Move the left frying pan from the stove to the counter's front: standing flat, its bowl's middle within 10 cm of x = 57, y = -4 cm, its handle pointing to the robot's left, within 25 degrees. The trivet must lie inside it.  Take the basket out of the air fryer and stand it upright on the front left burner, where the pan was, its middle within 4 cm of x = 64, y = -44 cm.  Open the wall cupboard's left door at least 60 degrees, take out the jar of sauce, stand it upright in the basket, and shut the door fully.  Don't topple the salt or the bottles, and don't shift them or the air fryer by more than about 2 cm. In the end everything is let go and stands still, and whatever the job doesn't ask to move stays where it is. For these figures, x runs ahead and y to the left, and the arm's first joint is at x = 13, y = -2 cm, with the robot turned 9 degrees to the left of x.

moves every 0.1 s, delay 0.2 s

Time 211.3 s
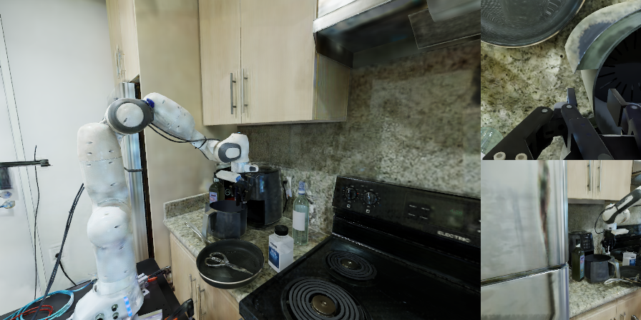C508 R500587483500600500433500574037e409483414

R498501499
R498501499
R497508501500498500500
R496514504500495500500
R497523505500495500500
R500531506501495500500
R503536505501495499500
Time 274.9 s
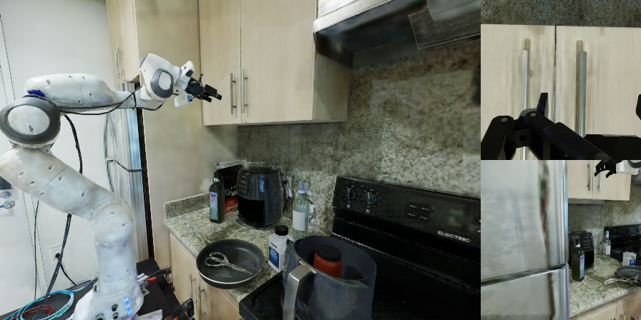C508 R473457506572535560436500577087e362491385

done
